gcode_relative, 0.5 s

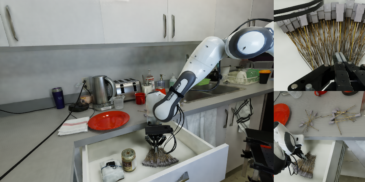R 639 99 -145, -6 10 -99, 88 48 -1, 1. Camera 368 707 383, 51 -83 -24, -86 -51 -7

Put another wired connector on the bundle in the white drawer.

G91 G1 X-0.1 Y-0.3 Z0.0 A0.0 B0.0 C0.0 S2.0
